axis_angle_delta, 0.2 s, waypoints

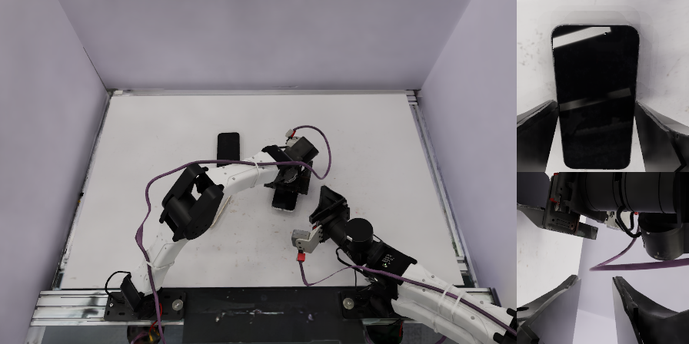R 239 -159 170, 82 51 -26, 21 16 96, 30. L 342 -81 35, 44 -14 -89, -24 -97 3, 72. Camera -165 3 966, 52 1 -86, -1 -100 -1

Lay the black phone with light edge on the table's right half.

right position: -0.2 -0.2 -0.7; rotation: -0.17 0.98 -0.04 3.0; gripper: 3.0
left position: 1.2 -0.3 -0.6; rotation: 0.44 -0.87 0.20 2.5; gripper: 3.1
